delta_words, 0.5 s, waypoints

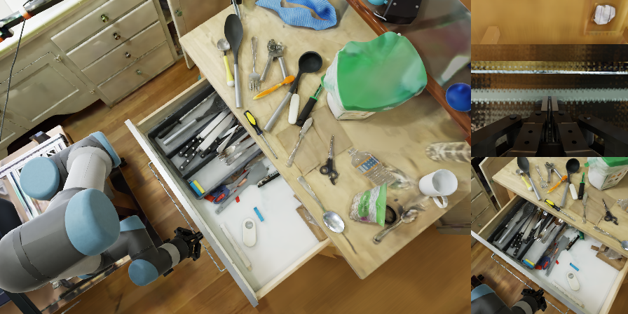R -132 1275 -17, 47 82 34, -59 0 81, 1. Camera 1410, 0 98 21, 100 0 0

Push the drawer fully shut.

R right 92 down 1 away 67 tipaway 6 tipright 8 close 1
